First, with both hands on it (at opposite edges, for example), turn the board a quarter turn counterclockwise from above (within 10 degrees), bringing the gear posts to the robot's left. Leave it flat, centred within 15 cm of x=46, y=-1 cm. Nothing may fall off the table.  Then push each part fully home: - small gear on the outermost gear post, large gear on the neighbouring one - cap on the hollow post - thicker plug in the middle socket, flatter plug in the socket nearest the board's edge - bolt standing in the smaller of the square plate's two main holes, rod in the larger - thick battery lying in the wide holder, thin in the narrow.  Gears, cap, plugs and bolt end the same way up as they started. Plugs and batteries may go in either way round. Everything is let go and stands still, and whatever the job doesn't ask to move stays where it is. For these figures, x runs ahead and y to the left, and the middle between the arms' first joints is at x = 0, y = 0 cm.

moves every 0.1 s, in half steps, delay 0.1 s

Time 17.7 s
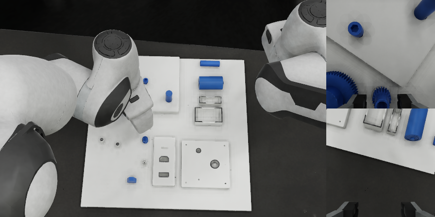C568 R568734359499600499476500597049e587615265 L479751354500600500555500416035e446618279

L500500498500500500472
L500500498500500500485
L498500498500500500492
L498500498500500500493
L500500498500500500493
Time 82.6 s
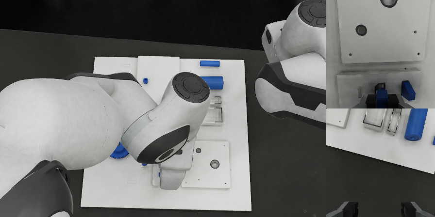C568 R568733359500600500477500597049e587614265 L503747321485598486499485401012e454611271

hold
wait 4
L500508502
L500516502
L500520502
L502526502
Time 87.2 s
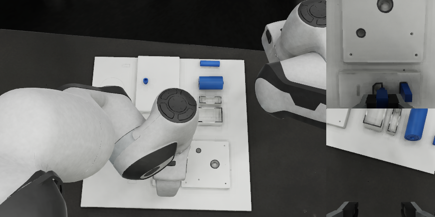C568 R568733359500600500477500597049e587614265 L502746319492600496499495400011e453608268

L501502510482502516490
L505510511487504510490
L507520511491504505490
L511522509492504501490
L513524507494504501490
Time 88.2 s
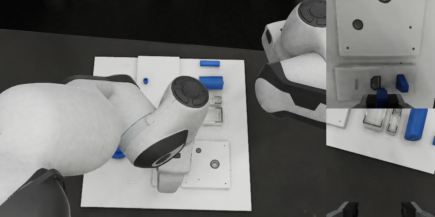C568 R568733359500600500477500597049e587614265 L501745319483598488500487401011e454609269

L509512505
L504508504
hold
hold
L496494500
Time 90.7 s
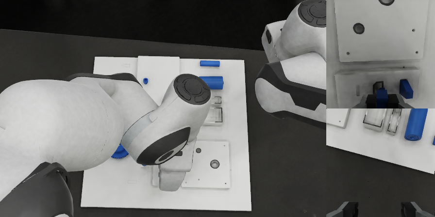C568 R568733359500600500477500597049e587614265 L502747320483598486498486401011e454611271

L503528506
L503526510
L506522515
L506520519
L506520521
L507520523
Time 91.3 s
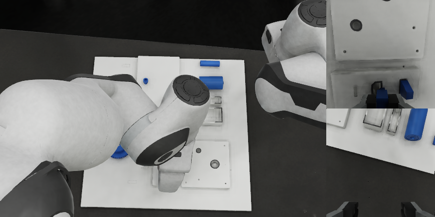C568 R568733359500600500477500597049e587614265 L502748320483597485499485401011e454611271

L510518521
L512518519
L516518514
L519518512
L523518509
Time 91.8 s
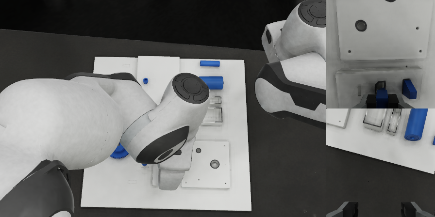C568 R568733359500600500477500597049e587614265 L502748321483598486499485401011e454611271

L527516507
L525516505
L523516505502500500490
L515518506508500495490
L511520507513500490490
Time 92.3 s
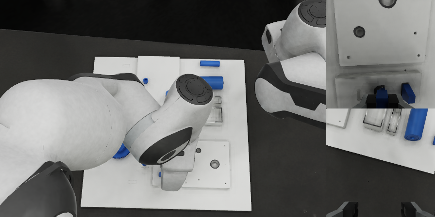C568 R568733359500600500477500597049e587614265 L503748320484598486498486401011e454611271

L505520506517500486490
L496520500520500484490
L490522497522498481490
L487522495520498482490
L487526495515498486490
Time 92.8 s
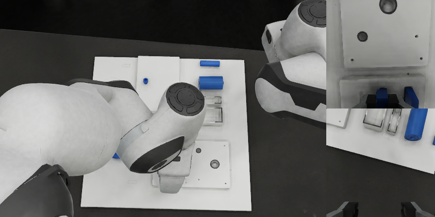C568 R568733359500600500477500597049e587614265 L504748321492600495497495400011e454610270

L488530497509498493490
L490530497
L490528497
L490528497
L490528497
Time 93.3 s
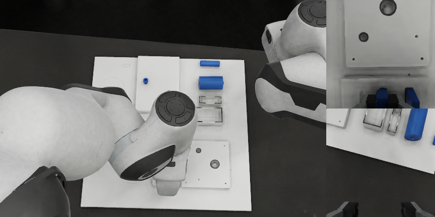C568 R568733359500600500477500597049e587614265 L504748321496600500497499400011e453609269

L490528497
L490528497
L490528497
L490528497
L494510499
L500492498
L498488498496500504490
L496484498493498509490
L496484500486498516490
L496486504482500518490
L501494508482500518490
L503502512484500516490
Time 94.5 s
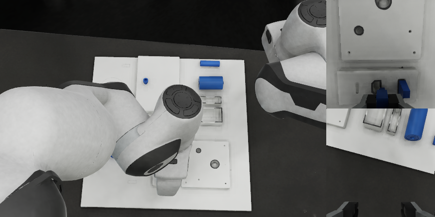C568 R568733359500600500477500597049e587614265 L502745319488599493498493400011e453608268

L505510511489500511490
L509520511493500507490
L513524509494500503490
L515524508
L515520508
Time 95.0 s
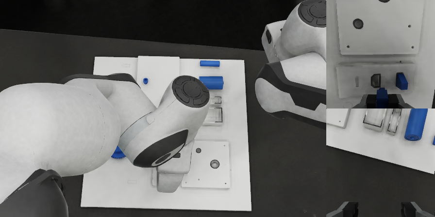C568 R568733359500600500477500597049e587614265 L501745319482598488500488401011e453608269

L515516510
L515514510
L513514509
L513514509
L511512505
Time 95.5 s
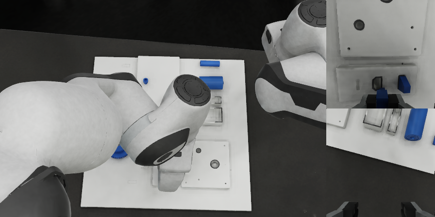C568 R568733359500600500477500597049e587614265 L502746320482598487500487401011e454610270

L506508503
hold
hold
L496496500
L496496500
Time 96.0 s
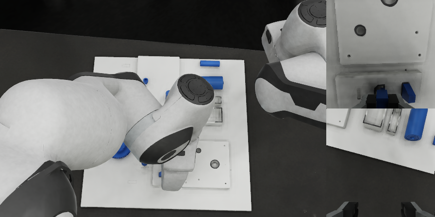C568 R568733359500600500477500597049e587614265 L503748321482597486499486401011e454611271

L496496498
L496496498
L496496498
L496496498
L498496498
L498496498
L498496498
L498496498
L498496498
L498496496
L498498496
L498500496
hold
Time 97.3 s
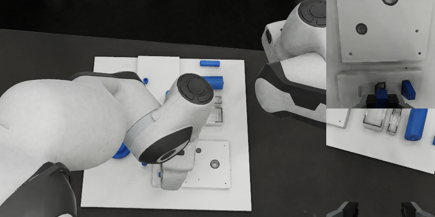C568 R568733359500600500477500597049e587614265 L503747321482597487499486401011e454611271

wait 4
L502506500
L502514500
L502520500
L502526502
L504524504
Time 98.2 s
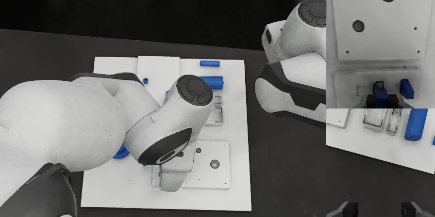C568 R568733359500600500477500597049e587614265 L502747320481597486499486401011e455611271

L505524508
L508520513
L508520517
L508520519
L508520521
L512518519
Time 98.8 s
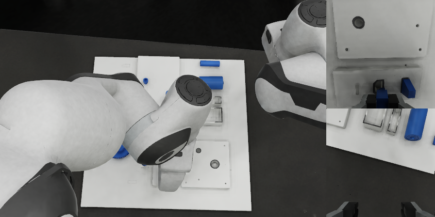C568 R568733359500600500477500597049e587614265 L501748320481597486500486401011e455611271

L516518516
L519518512
L523518509
L527518507
L527518507
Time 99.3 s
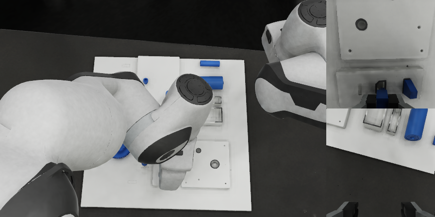C568 R568733359500600500477500597049e587614265 L502747321481597487499486401011e455611271

L525518505
L521518506502500498490
L515518506505498491490
L511520507511498487490
L502520504516498482490
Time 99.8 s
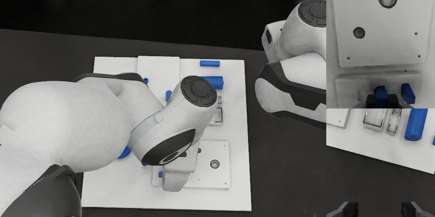C568 R568733359500600500477500597049e587614265 L504748321482598488498487401011e456611271

L494520499518500480490
L487522495520500480490
L485524494518498480490
L485526494513498487490
L485530494507498491490
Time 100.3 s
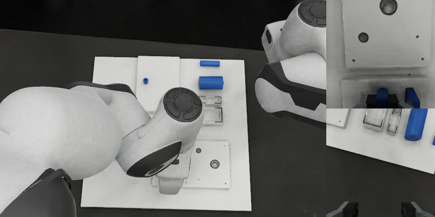C568 R568733359500600500477500597049e587614265 L504748321493600498496498400011e455609269

L487530495
L487528495
L487528495
L487528495
L487528495
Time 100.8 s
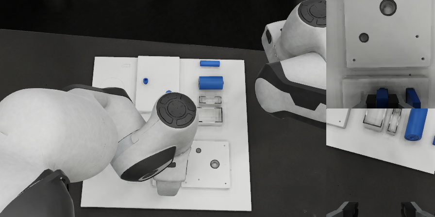C568 R568733359500600500477500597049e587614265 L504748321496600501496501400011e454609269

L487528495
L487528495
L487528495
L494510497
L500490498
L498488498494496505490
L496484498489496509490
L494484499484496516490
L496486502482498518490
L499494506482498518490
L501502506482498516490
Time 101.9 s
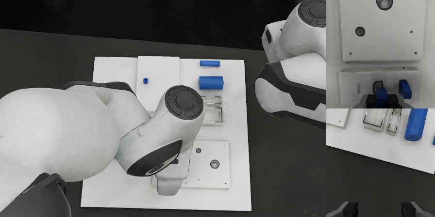C568 R568733359500600500477500597049e587614265 L502746320487599494498494400011e454608268

L503510508485498510490
L507518507489500505490
L511522507492500503490
L511522507
L513520507
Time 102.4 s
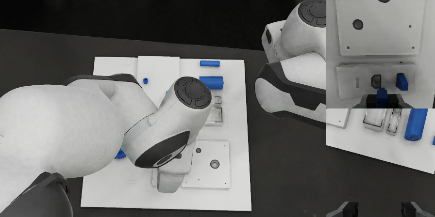C568 R568733359500600500477500597049e587614265 L501745319481598489499488401011e454608268

L513516509
L513514509
L511512509
L507510507
L501508506
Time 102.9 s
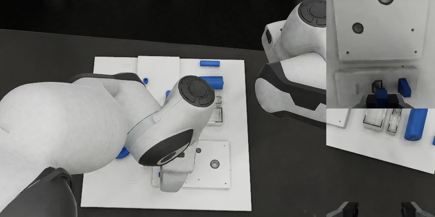C568 R568733359500600500477500597049e587614265 L503746320481597487499487401011e455610270

L496504502
L496500500
L496496500
L498496498
L498496498
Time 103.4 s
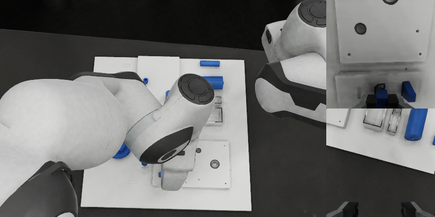C568 R568733359500600500477500597049e587614265 L503748321482597486500486401011e455611271

L498496498
L498496498
L498496498
L498496498
L498496498
L498496498
L498496498
L498496498
L498496498
L498498496
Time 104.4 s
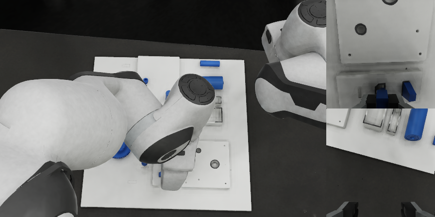C568 R568733359500600500477500597049e587614265 L503747321481597487499486401011e455611271

L498498496
hold
hold
hold
hold
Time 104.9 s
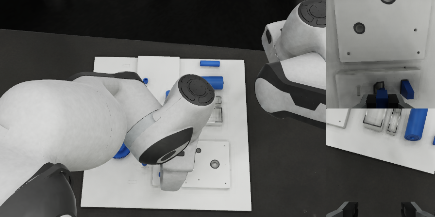C568 R568733359500600500477500597049e587614265 L502747320481597487499486401011e454611271

hold
L500508500
L500516500
L500522500
L500526502
L503526506
L505524509
L508522513
L508520519
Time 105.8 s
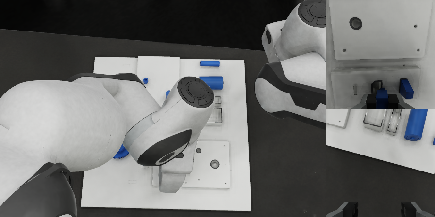C568 R568733359500600500477500597049e587614265 L501748320480597486499486401011e454611271

L508520521
L509520523
L512520521
L514520519
L520518514
L523518511
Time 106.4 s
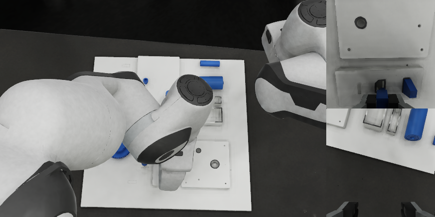C568 R568733359500600500477500597049e587614265 L501748321480597487500487401011e454611271

L525518507
L529518505
L527518505
L525518505500500496490
L519518506505500491490
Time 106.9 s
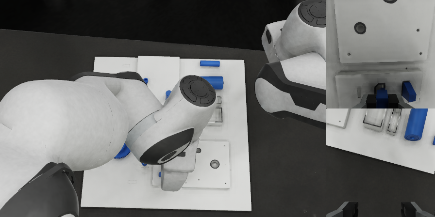C568 R568733359500600500477500597049e587614265 L503748320480597487499487401011e455611271

L513520505509502487490
L506520503514502482490
L498520500518502480490
L492522497518500478490
L487524493518500478490
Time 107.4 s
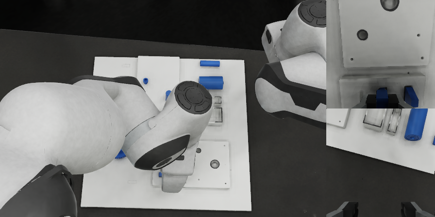C568 R568733359500600500477500597049e587614265 L504748321486599494497493400011e455610270

L489526495512500483490
L489530495505500489490
L489530495
L489530495
L489530495
